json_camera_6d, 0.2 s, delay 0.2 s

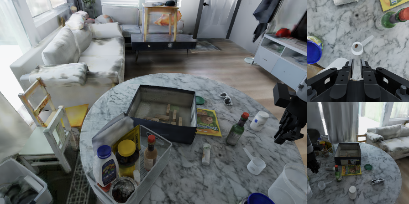R 408 112 505, -4 78 62, 48 -53 70, 15. Camera 585, 4 -78 -62
{"arm": {"position": [0.408, 0.112, 0.505], "rotation": [-0.877, -0.325, 0.355, 0.479, -0.529, 0.701], "gripper": 0.015}}

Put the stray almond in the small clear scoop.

{"arm": {"position": [0.409, 0.102, 0.497], "rotation": [-0.877, -0.325, 0.355, 0.479, -0.529, 0.700], "gripper": 0.083}}
